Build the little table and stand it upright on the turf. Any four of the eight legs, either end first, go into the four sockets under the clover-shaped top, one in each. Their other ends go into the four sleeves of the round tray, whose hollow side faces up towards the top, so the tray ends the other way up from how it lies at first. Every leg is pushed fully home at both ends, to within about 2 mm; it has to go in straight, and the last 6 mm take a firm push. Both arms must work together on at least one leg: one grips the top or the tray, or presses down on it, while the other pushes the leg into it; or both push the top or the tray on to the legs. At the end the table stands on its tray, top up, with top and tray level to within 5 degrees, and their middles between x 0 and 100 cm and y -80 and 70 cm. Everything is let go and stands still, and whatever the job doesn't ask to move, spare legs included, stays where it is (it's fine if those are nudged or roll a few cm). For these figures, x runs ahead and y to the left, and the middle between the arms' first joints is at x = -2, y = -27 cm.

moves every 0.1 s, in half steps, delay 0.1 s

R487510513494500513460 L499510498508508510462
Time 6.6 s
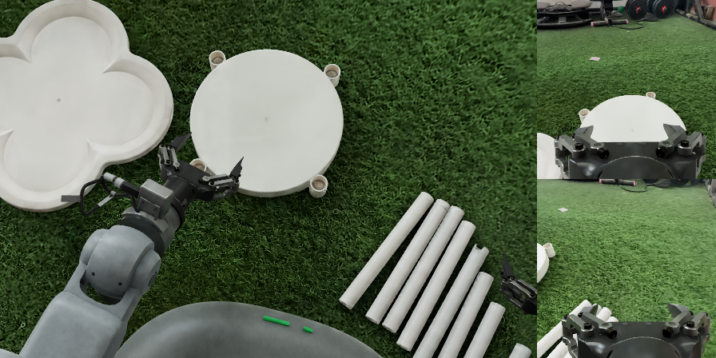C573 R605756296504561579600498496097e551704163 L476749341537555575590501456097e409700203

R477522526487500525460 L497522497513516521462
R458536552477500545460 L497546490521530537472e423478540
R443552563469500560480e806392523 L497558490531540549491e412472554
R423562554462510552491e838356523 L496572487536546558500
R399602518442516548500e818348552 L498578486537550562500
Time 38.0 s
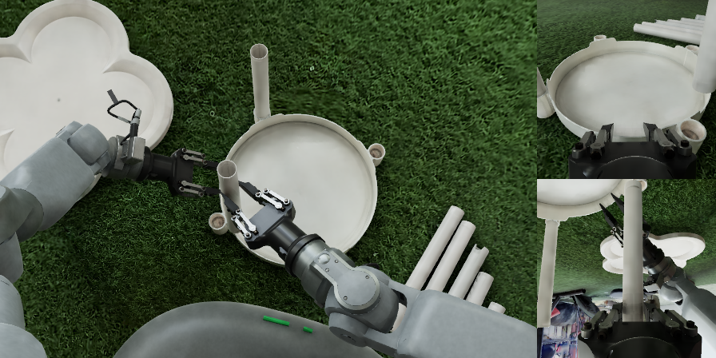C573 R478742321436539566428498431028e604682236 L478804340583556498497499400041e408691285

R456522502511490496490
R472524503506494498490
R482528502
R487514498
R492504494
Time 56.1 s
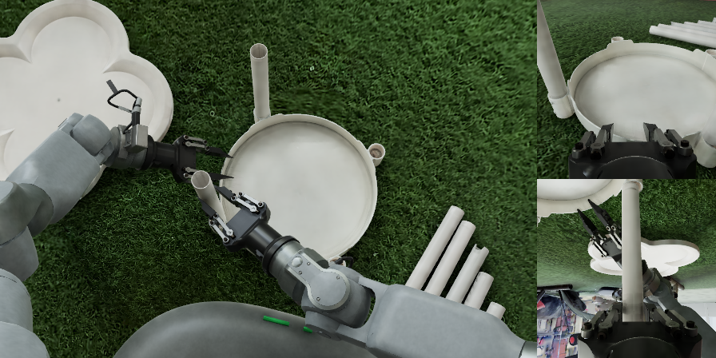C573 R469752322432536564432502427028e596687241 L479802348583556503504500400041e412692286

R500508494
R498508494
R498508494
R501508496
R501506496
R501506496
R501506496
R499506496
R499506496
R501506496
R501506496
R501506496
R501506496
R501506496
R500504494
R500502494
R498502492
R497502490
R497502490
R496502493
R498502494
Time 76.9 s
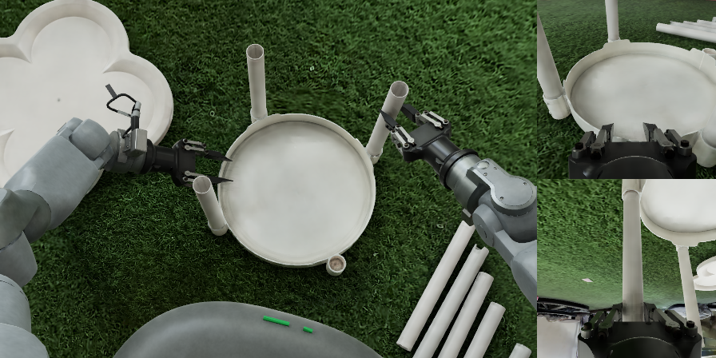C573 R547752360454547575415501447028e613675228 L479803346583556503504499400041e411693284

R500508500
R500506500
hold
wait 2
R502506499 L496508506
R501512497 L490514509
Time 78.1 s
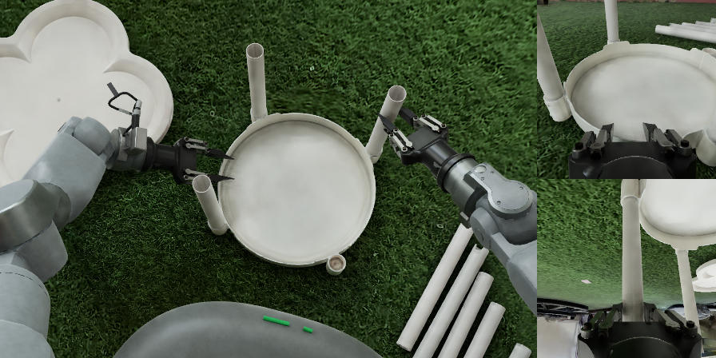C573 R547755360453546576415501447028e612677229 L480804347584554502502501400040e420694288

R509530489 L480514498
R508530487 L482514497
R508530487 L482514497
R509526489 L482514497
R511526490 L482514497
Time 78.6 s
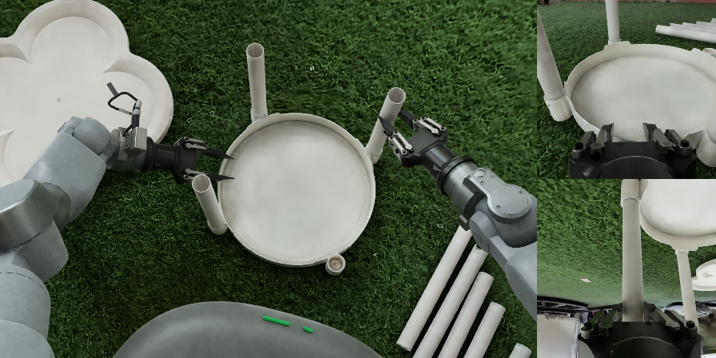C573 R547757360452544576416501446028e611677229 L480804347584554503503501400040e420694288

R510526491494502496490 L482514497
R508526491494502496490 L482514497
R505516496494502496490 L489504497
R504506499494500496490 L497492497
R503506497 L498494494
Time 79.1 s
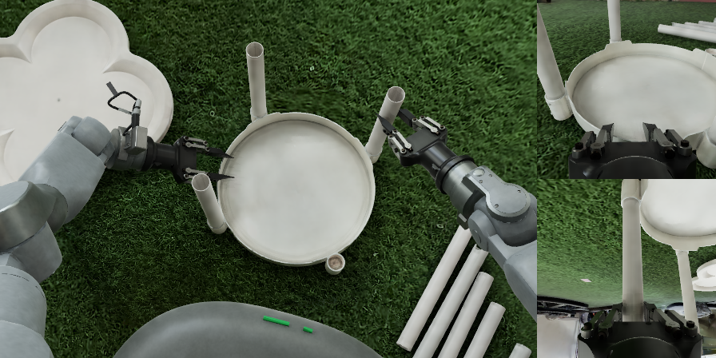C573 R547757360453545576415502447028e611678229 L479804348583555504504500400040e417694287

R504508494 L504496492
R504508494 L507500496
R505508496 L503500497
R505508496
R505508496
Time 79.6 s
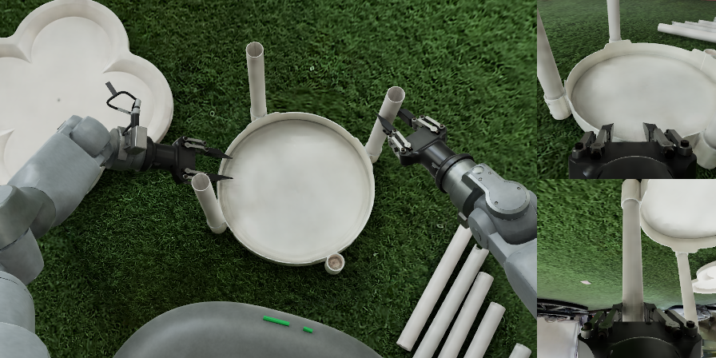C573 R547757360453546575416502446028e611677229 L479803347583556503504499400041e413693285

R503506497
R503506497
R503506497
R503506497
R503506497
R503504497
R503504497
R503506497
R501506497
R502504499
R502504499
R501504497
R501504497500502500529
R502504499500502500529
R502504499500500500525
R496486508503500503508
R495484510
R496488506
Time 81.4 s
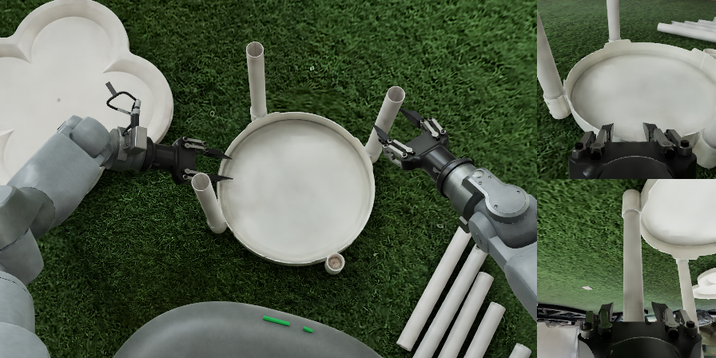C573 R548760359454548575415502447055e611677229 L479803347583556503504499400041e413693285

R495492504
R497496503
R512496484
R522494463
R541496426493508511500
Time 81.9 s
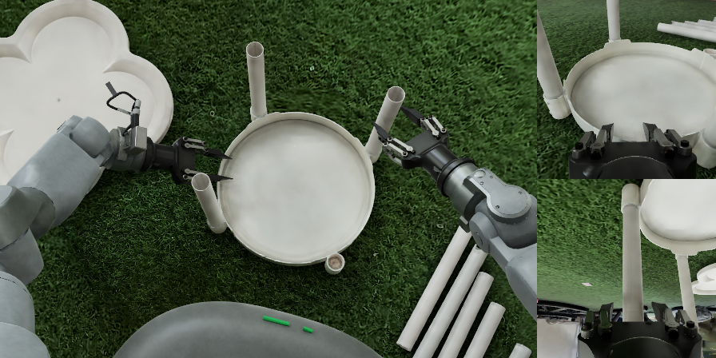C573 R549758358454546576415502447055e612676226 L479803347583556503504499400041e413693285

R547496399485516524500
R550498376474530542500
R546496369466540557500
R540500365464544564500
R541498369462544565500
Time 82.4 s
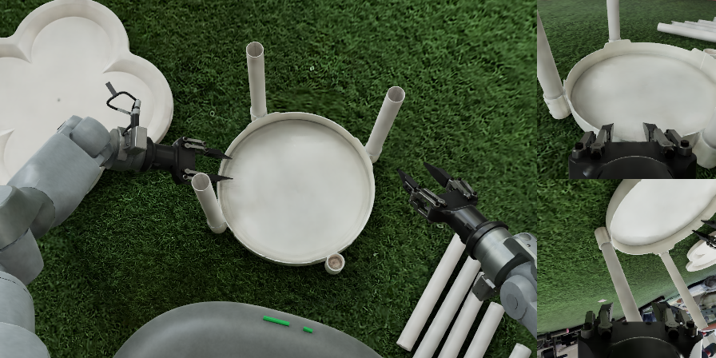C573 R559757331456546577412461473055e620669205 L479803347583556503504499400041e413693285

R539506380463546567487
R537510393465550566487
R528522411465552568491
R522526426467552567500e493490452
R516532444469552567500e487508460
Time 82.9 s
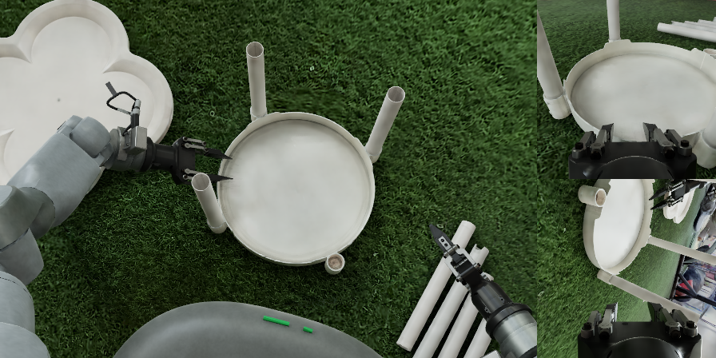C573 R567760304464546581454415527043e623661187 L479803347583556503504499400041e413693285

R511536456471554566500
R509536470475560565500
R505540469474562563500
R500540473476564561500
R501536479479568557500
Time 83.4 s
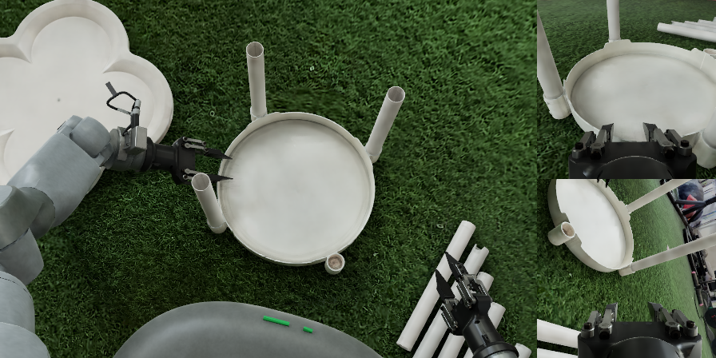C573 R571770294481550585530421553043e618665179 L479803347583556503504499400041e413693285

R498534482479572553500
R496534482479574551500
R494532487480576549500e435568460
R495532491481578546500e419578459
R496528495481580546500
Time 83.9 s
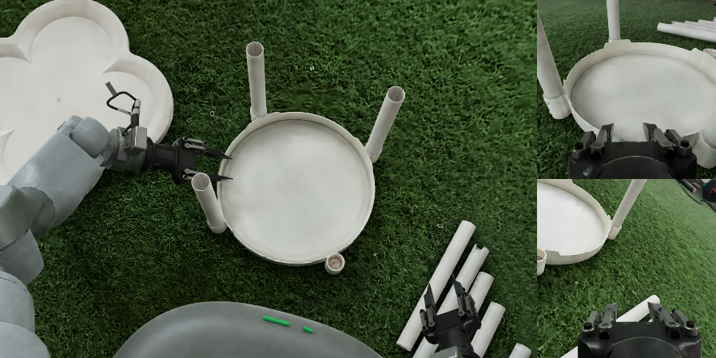C573 R573781288511566575587458524043e607678172 L479803347583556503504499400041e413693285

R499526496481580546500
R499528496483578544500
R499530496482574542500
R499532496486562536500
R503534497488552529500
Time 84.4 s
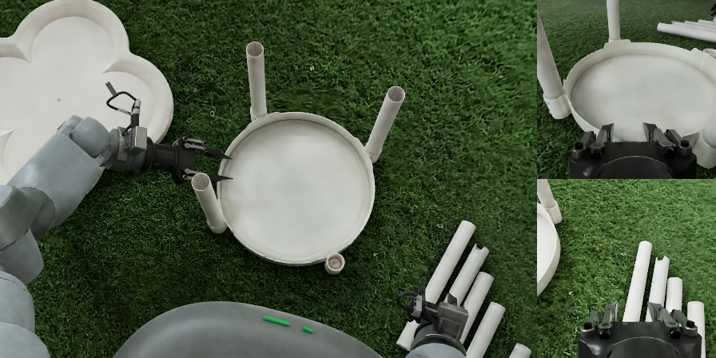C573 R573790285524585548593493464043e585696168 L479803347583556503504499400041e413693285

R504536494492528515500e480522521
R503532501499510504500e511504522
R503522495
R498512492
hold
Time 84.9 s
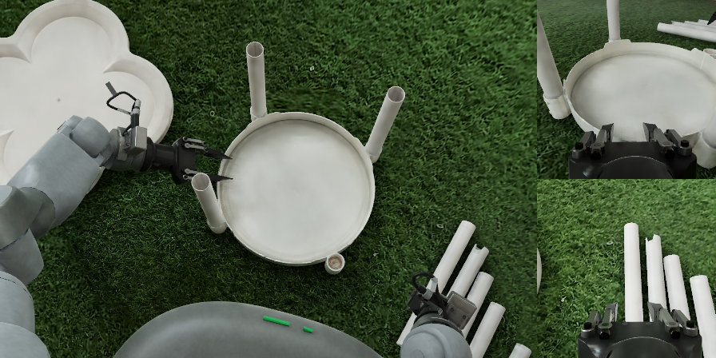C573 R574797284524589539585500448043e579701171 L479803347583556503504499400041e413693285

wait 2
R500518500
R500536500
R501548496
R499548496
R499542496e506506517
